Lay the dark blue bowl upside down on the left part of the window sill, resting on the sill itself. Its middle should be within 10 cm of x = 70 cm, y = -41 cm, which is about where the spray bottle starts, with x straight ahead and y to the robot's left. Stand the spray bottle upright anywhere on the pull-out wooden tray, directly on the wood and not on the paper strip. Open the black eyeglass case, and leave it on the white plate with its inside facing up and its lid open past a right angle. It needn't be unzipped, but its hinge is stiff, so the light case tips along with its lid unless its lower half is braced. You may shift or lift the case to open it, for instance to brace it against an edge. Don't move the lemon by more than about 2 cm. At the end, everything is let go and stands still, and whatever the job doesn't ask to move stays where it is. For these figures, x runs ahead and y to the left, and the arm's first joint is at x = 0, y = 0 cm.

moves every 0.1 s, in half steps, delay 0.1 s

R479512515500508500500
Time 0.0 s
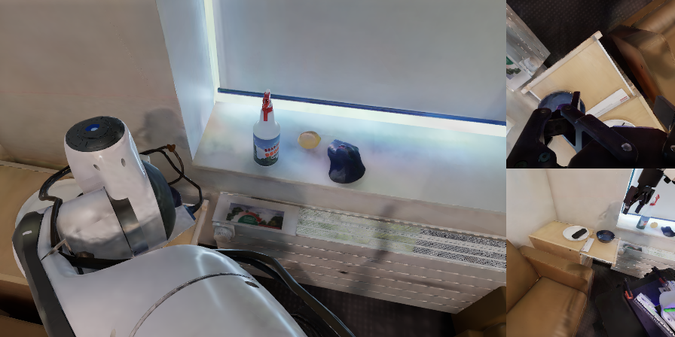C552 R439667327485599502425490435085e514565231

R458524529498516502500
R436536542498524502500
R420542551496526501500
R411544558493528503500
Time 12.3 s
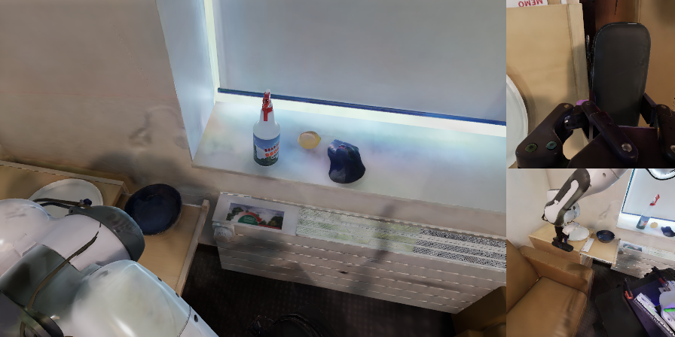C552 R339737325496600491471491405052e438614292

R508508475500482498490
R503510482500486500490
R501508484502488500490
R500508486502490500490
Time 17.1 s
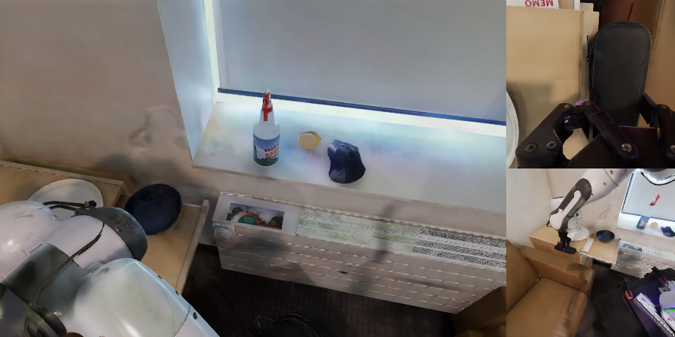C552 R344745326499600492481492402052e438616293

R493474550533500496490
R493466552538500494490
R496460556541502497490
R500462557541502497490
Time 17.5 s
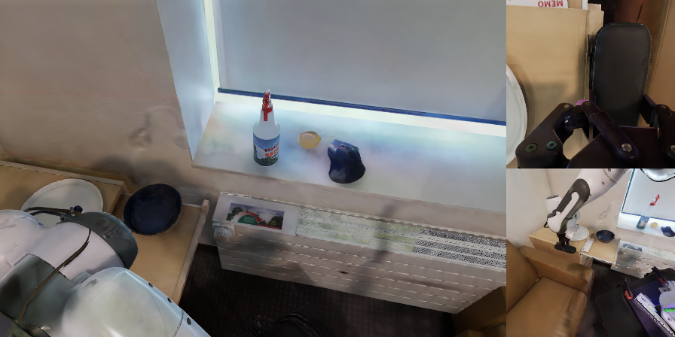C552 R343742328503600503482503402052e436615289

R503466555537502498490
R503474553535504500490
R504484549528504501490
R505492543524504502490
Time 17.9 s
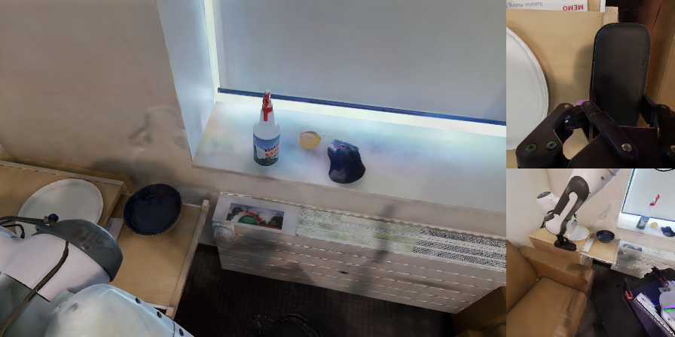C552 R343736331506598518483519403052e435611283

R499502518510504504490
R495510495497502506490
R492518478483502507490
R490524466470502509490
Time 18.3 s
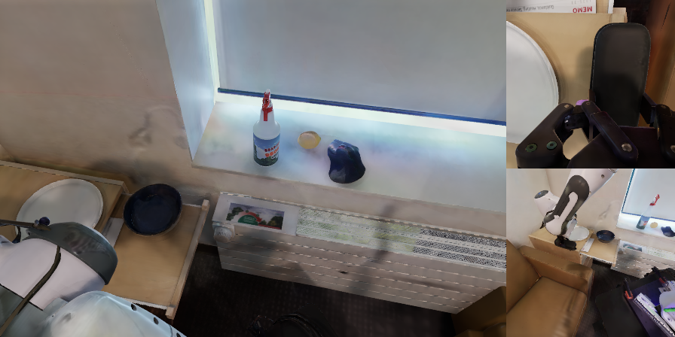C552 R343735332506597523482523404052e434609281

R489536470457500513490
R487544480449498513490
R489540504455498513490
R488534524461500512490
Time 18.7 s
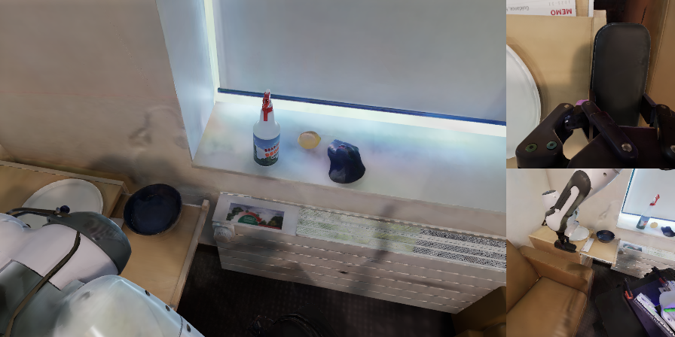C552 R344737328503600505481505402052e437610287

R482520544478500508490
R481510553489498506490
R477510541495498505490
R477508539501498504490
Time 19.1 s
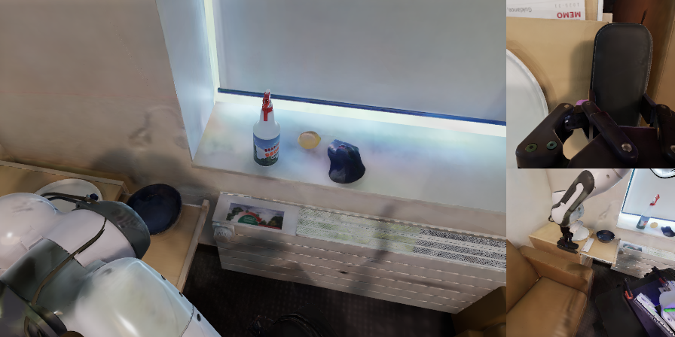C552 R347738335501600496480496402052e440613293

R479510537508498501490
R483510542510498500490
R482510535510498500490
R482514535516498499490
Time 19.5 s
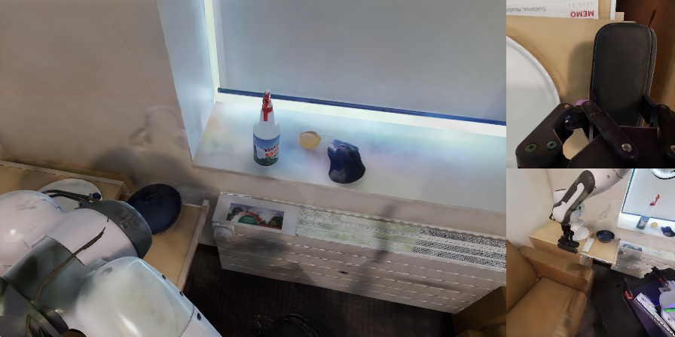C552 R347738339501600498480498402052e440614294

R482516535523498498490
R482518533527500499490
R480516533527500499490
R479516525520500501490
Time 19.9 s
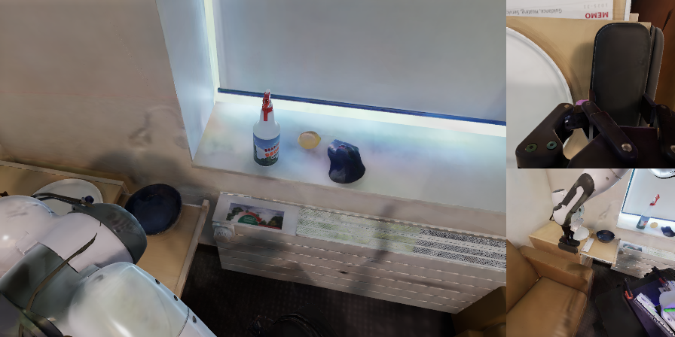C552 R348738343504600506481507402052e439614292

R481516525522500502490
R483516529524500502490
R485516530524500502490
R486516522518500503490
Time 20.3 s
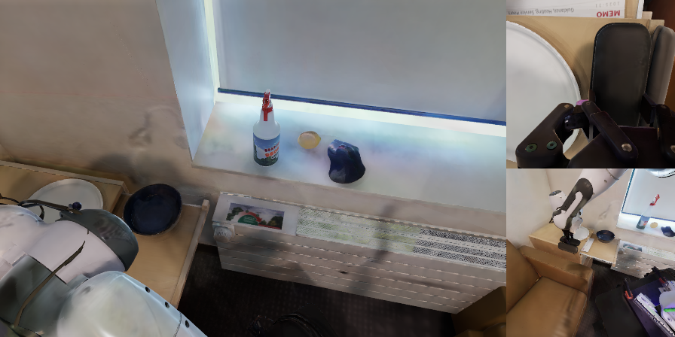C552 R347738345506599516482517403052e437614289

R485514516512500502490
R486514512508500503490
R486514512505500505490
R486514512505500505490
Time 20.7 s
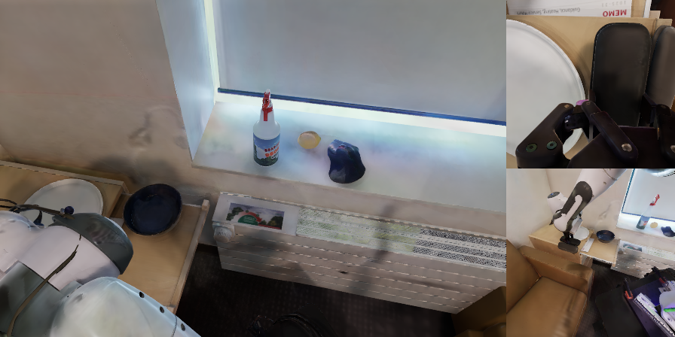C552 R347738346506598520482521404052e436614287

R486514512505500505490
R486514508
R487512504
R488508500
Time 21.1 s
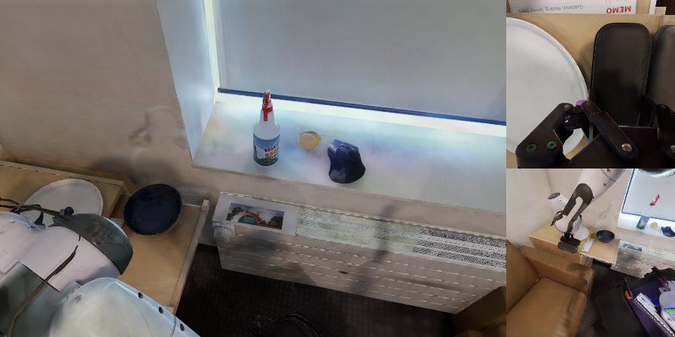C552 R347739348505597522481522404052e435615287

R490504500
R492502501
R494502501
R498500502
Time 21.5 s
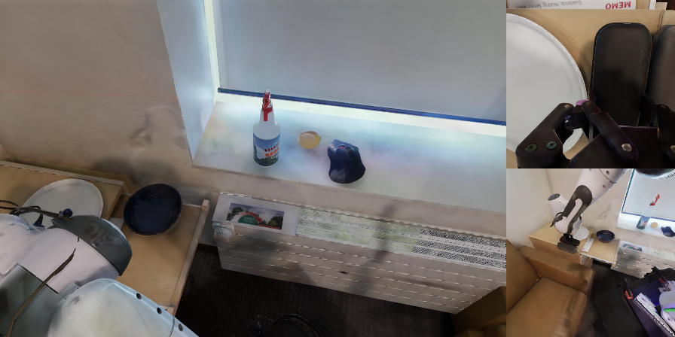C552 R346740347504597522482523404052e435615287

hold
hold
hold
R504476515504498499490
R506452525509496497490
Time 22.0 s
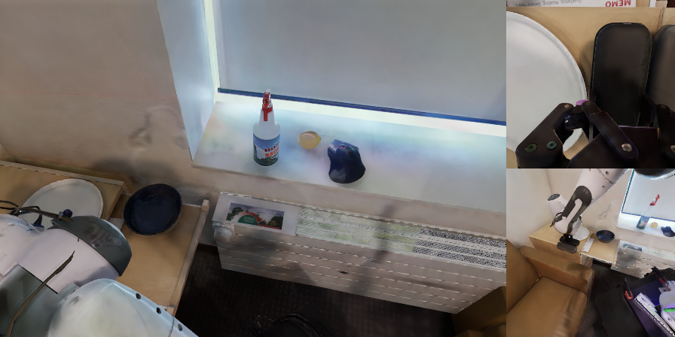C552 R345740348504597523482523404052e435616287

R508416550519490495490
R515386566525486494490
R517392578532482493490
R519410580532480493490
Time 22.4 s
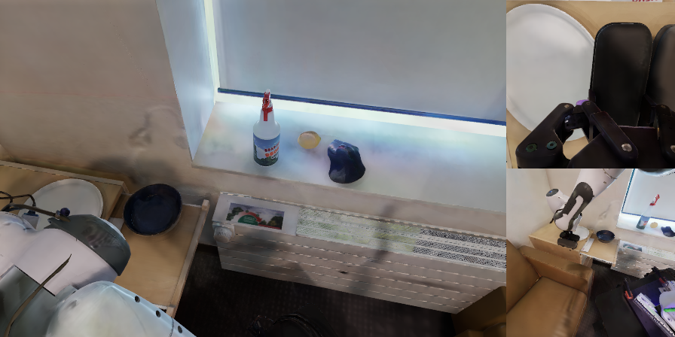C552 R344731356503595533486533407052e435614286

R517440568527482495490
R515464568529482497490
R510474571531480497490
R509484565527482499490
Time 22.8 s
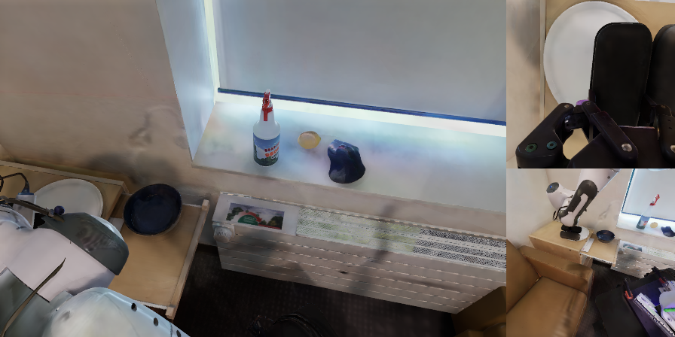C552 R345721370501587549495549413052e435611285

R506490568529482499490
R505490574533482500490
R503492563528486501490
R497494564532486502490
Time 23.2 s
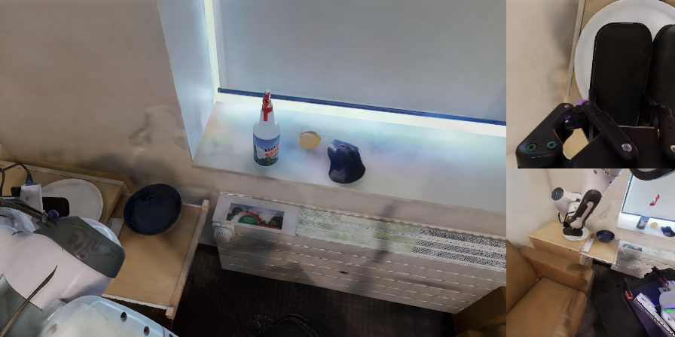C552 R346719382497578563503563422052e434614284

R493494566538486503490
R491498563544488504490
R490504557548490506490
R490508547549492509490
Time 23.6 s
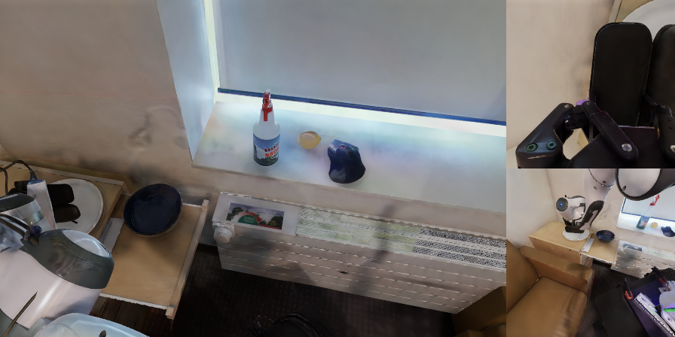C552 R345718392491563577508577437052e430620281

R489510543551492509490
R489510543551492509490
R490510545549492511490
R496512548543494509490
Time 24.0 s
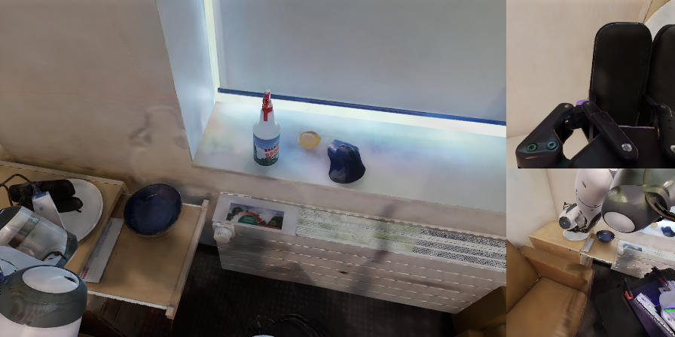C552 R343719396486541590507591460052e424632273

R502512549533498508490
R506508546523500506490
R511506542513502504490
R515502541508504503490
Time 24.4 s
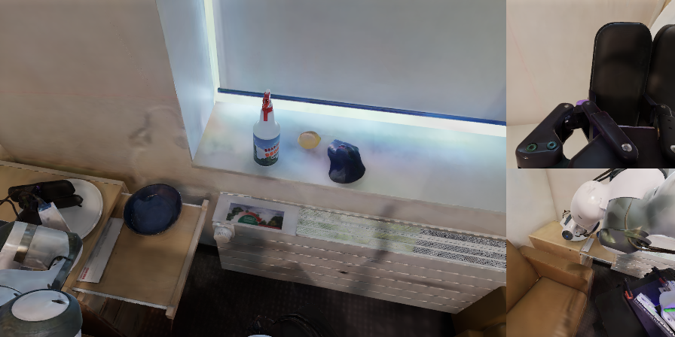C552 R340723399481525595506597476052e422645271

R519502542506504503490
R523504543504506503490
R525504543502506502490
R527502541500506502490e512498535
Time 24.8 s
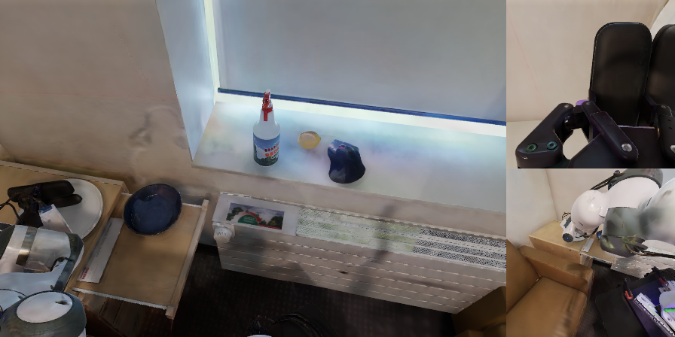C552 R339724399480522596505598479052e423648272

R530502538498506502490e511494532
R532502536498508502490
R533502534496508501490
R533502532496508501490
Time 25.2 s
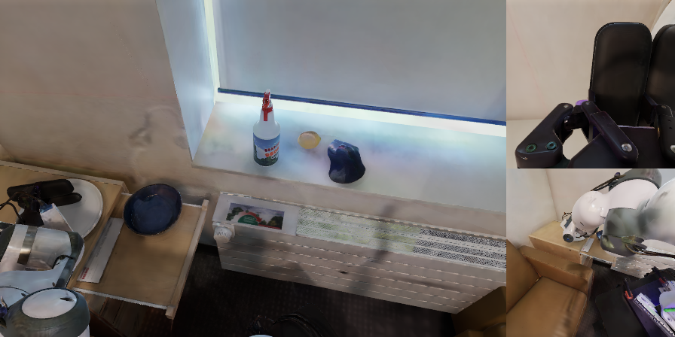C552 R338724401479521596505598480053e423649273

R530502527496508499490
R523500520496506499490
R515500509
R506498499
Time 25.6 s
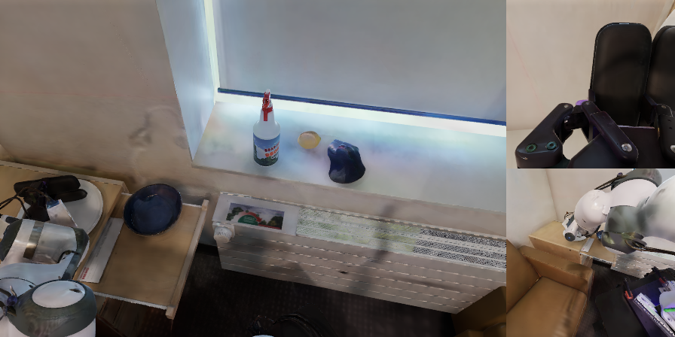C552 R342724405482521596504598479053e424649276

R501498494
R499498492
R499498492
R501500492
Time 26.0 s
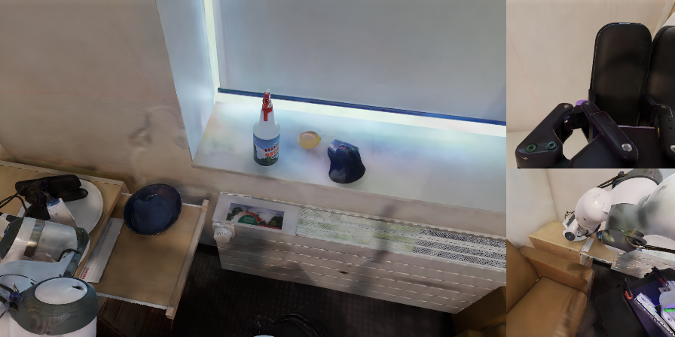C552 R342724405482522596504598478053e424649277

R503500494
R503500494
R503500496
hold
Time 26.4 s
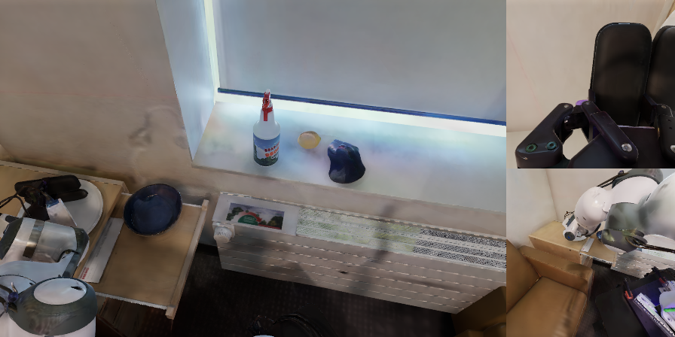C552 R342724405482522596504597478053e424648276

hold
hold
hold
hold
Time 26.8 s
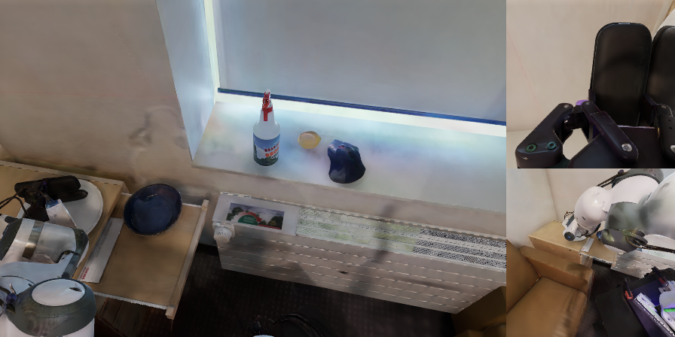C552 R342724404482523596504597478053e424648276

R503500494492500499514
R505502485484500497514
R507514471468500495519
R507524461457500492514
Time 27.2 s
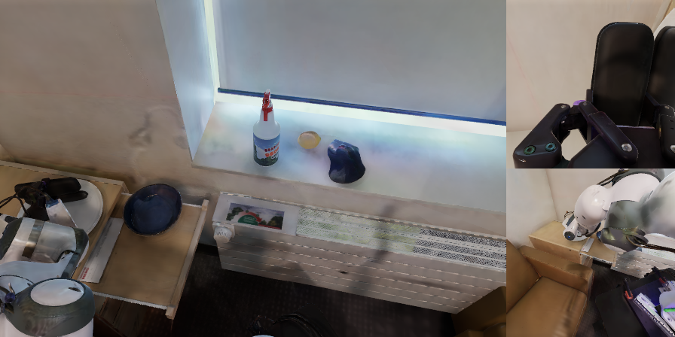C552 R343725403482526595506597475062e424646276

R508534455448502493506
R510542455444502492500
R511542457443502492500
R511542459443502492500
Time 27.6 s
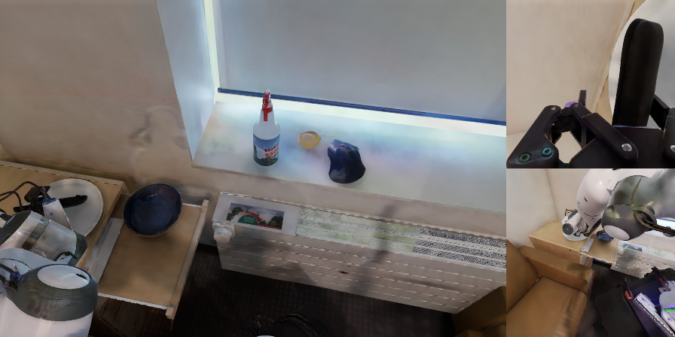C552 R344731396485547587510588454072e425637278

R511530451444500494500
R512520443448500495500
R516498432448500495500
R519480424450500493500
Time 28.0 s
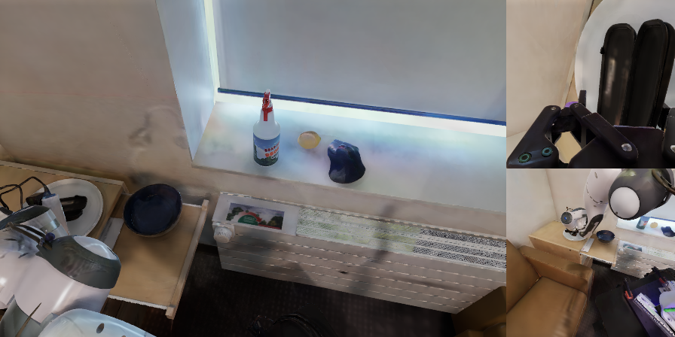C552 R344736388487569571514572432072e430629286

R522476443463502493500
R524452453463504493500
R527436462457504491500
R527430472457504491500
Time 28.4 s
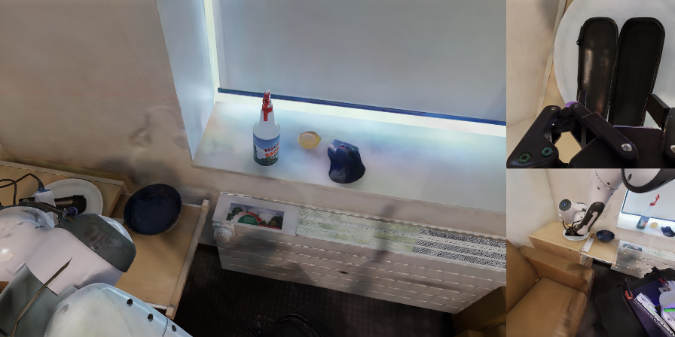C552 R344732379489582555516557419072e436619290

R525428484461504493500
R525452496474504496500
R524482500484504497500
R522506502490504496500
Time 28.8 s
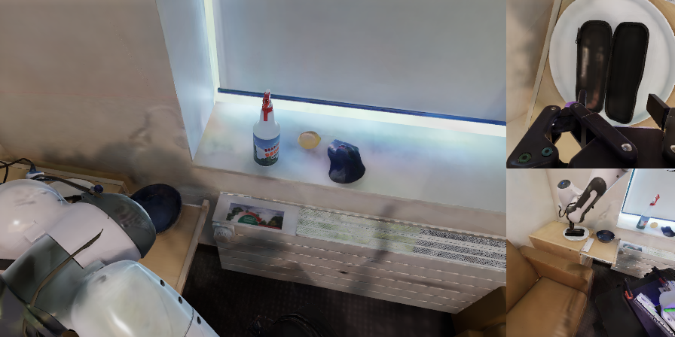C552 R345720376491591541518542411072e442611294

R520516501492504497500
R517514505494506499500
R514510511494506499500
R512506512496506499500
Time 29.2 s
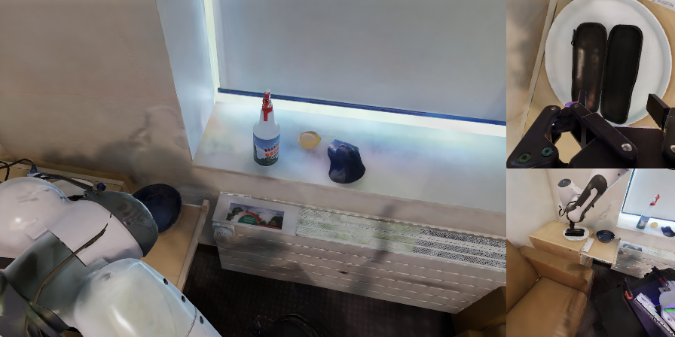C552 R347721374492592539518540410072e443610295

R506504511
R501502506
R495500503
R494500501
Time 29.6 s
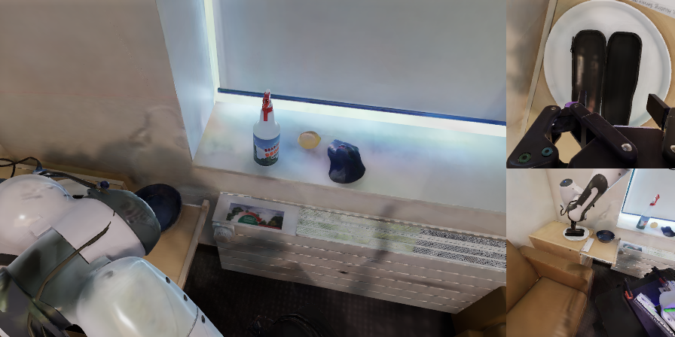C552 R349722375493592538516538409072e444610295

R493500503
R495500503
R495500505
R495502503
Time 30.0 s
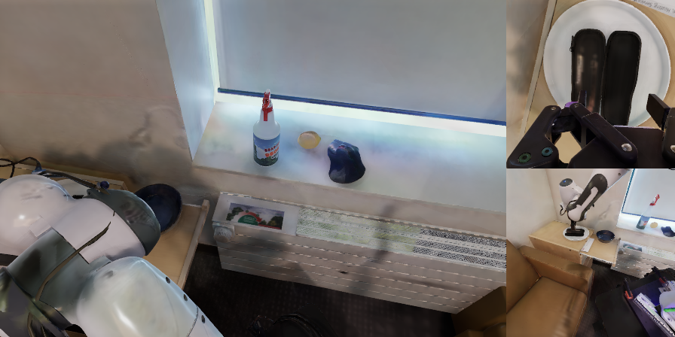C552 R348721375493592538516538409072e443610295

R495504503
R496504501
R498504502
hold
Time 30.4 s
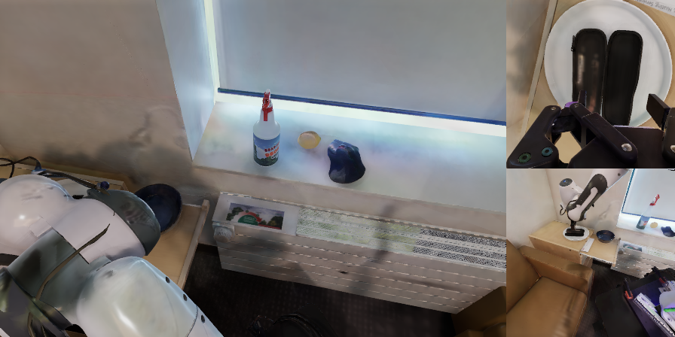C552 R348722376493592538516538409072e443610296

hold
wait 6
R523484506500506502500
R545470512500510502500
R581444522499520506500
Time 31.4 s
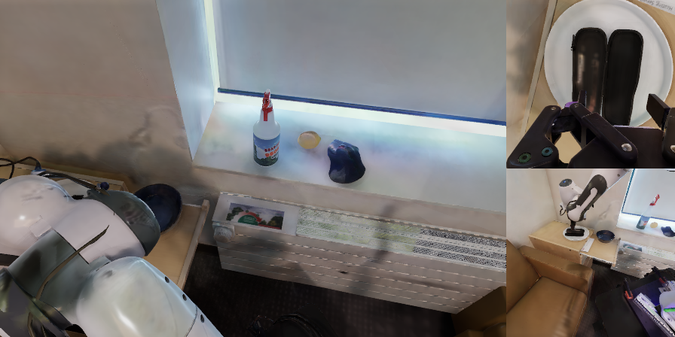C552 R348722376493592538516539409072e444610296

R615422526499530508500
R640404524496534510500
R651398516496536510500
R655398509496536511500
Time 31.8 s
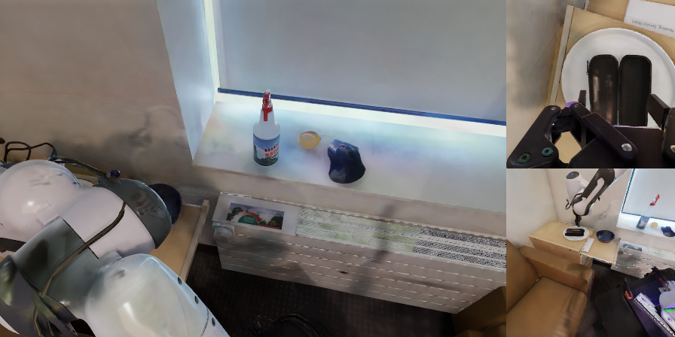C552 R360713384496592539504539408072e449602296

R656400503496538511500
R656404501496538511500
R655406498496536511500
R655408498496536511500
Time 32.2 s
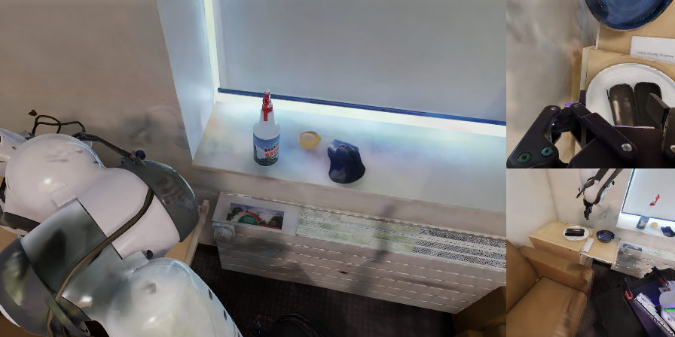C552 R379698390499592538486537408072e460589293

R655410498496538511500
R655410498496538510500
R653410498496538510500
R650410500496538510500
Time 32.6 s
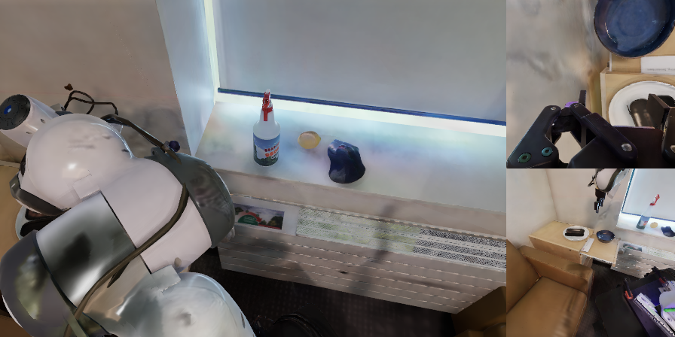C552 R399685395500593537468535412072e470580288

R648410499496538510500
R648412499496538510500
R646414501496538510500
R646414501496536510500
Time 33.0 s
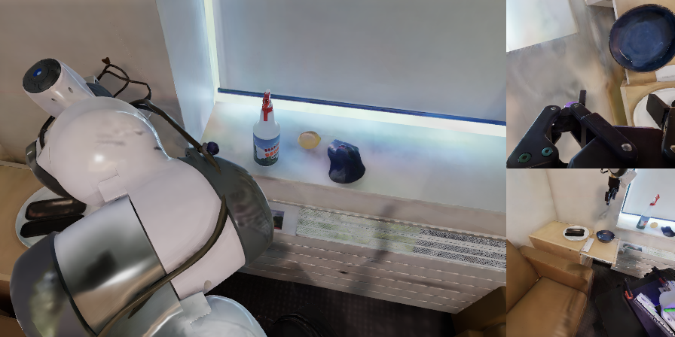C552 R419671400503593536451532419072e479573282

R644416503496536510500
R643416507496538510500
R641416508496540510500
R637416516496544510500
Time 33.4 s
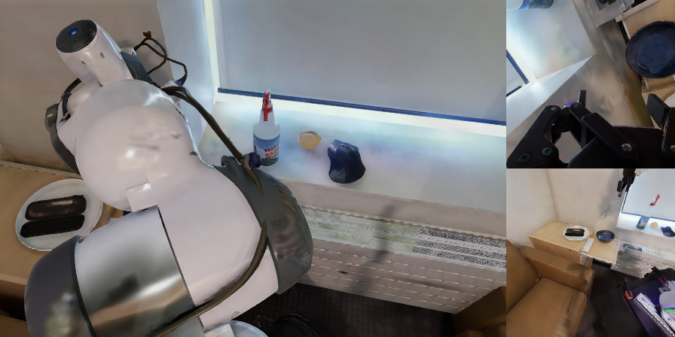C552 R439658405505594534435529429072e486569278

R632416523498550510500
R621420529499554508500
R610426533499558508500
R599434538501560508500
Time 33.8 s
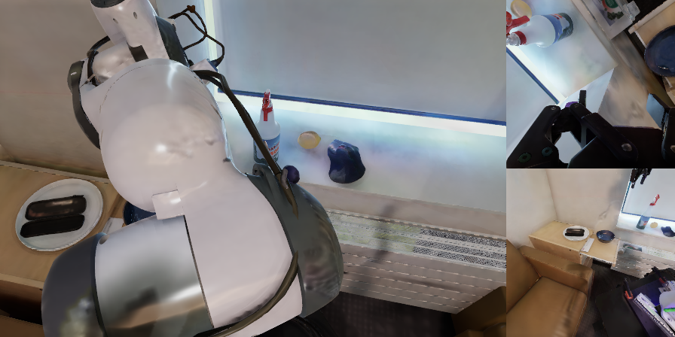C552 R458645409509595531420525446072e490568276

R592440542501560508500
R589458550501558508500
R588472554498554510500
R577486550499546508500
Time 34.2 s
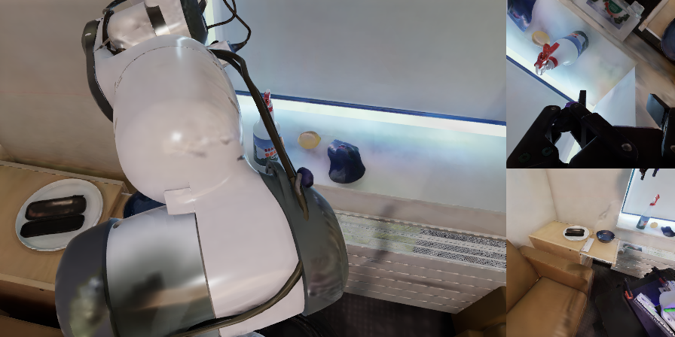C552 R471635414513595528407522469072e491569278

R578500554498542510500
R580510554498540510500
R587516558498540512500
R569514547499530508500
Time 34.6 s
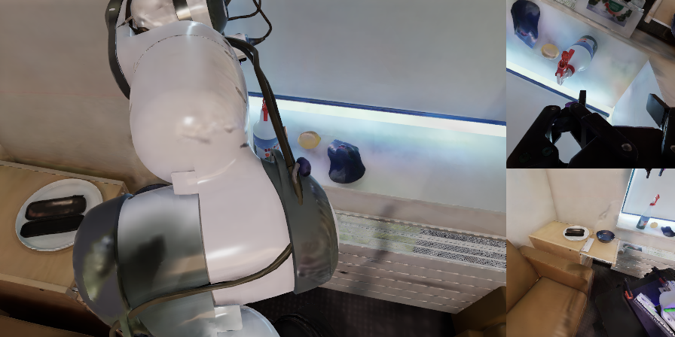C552 R482634421513596525402516486072e491572285

R569522547498528510491
R571528547498526510491
R581534551498528512493
R572530543498524510500
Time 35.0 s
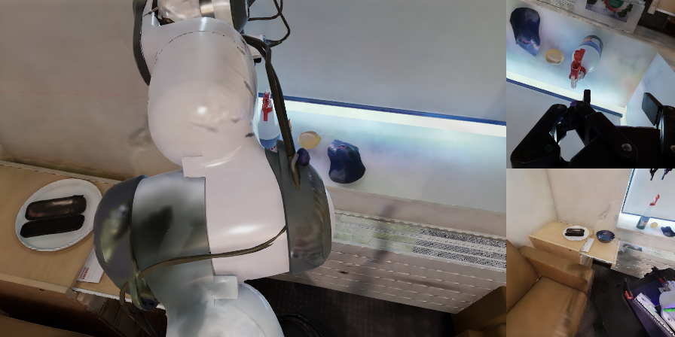C552 R490637427510597523401511497063e491575291

R573532545498522510495
R570532543498522510495
R568530542498520510500
R565528538498518510500
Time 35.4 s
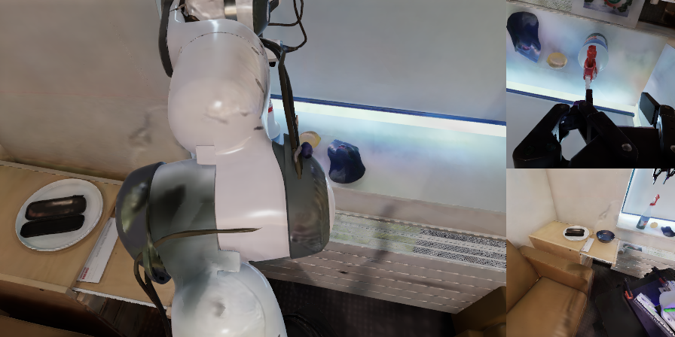C552 R499643433506597522400505506058e493580298

R553522532499514508500
R548516527499512506500
R543512522499510504500
R541510519499510504500
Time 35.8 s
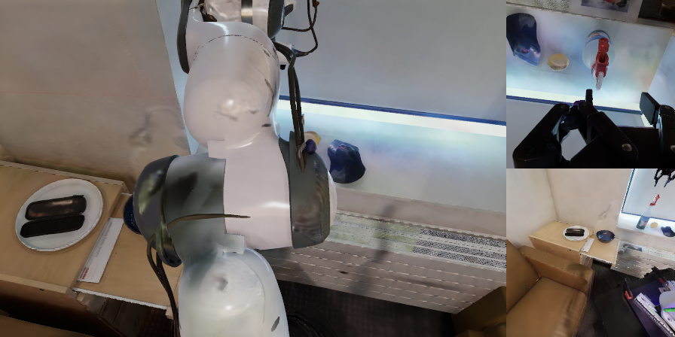C552 R504646437503598521401501511058e495583303

R540510517497510504500
R538508515497510504500
R538508515500508502500
R538508515500508502500
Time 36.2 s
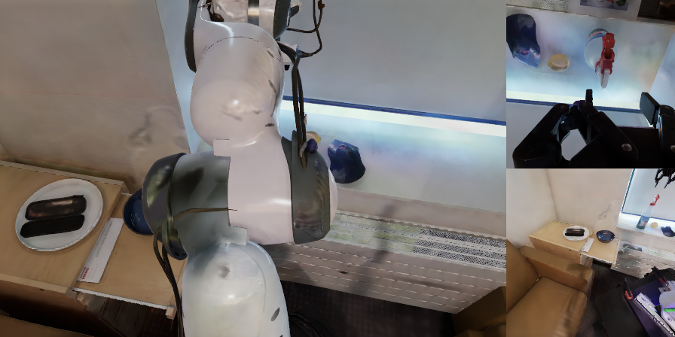C552 R507648439502598520401499513058e496586305

R536508512500508502500
R533506510500508502500
R530502505500506502500
R526500502
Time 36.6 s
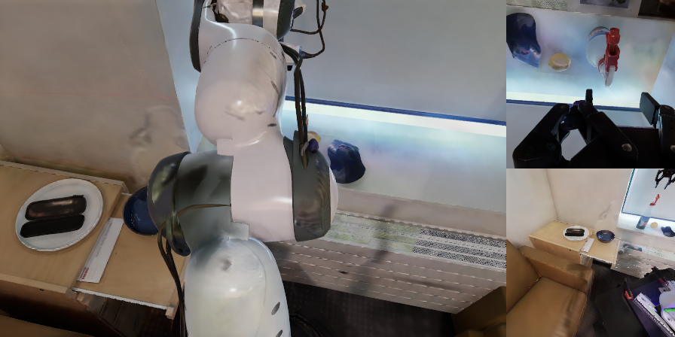C552 R508649440501598520401498515058e496587307

R524500502
R524500502
R524500500
R522500502
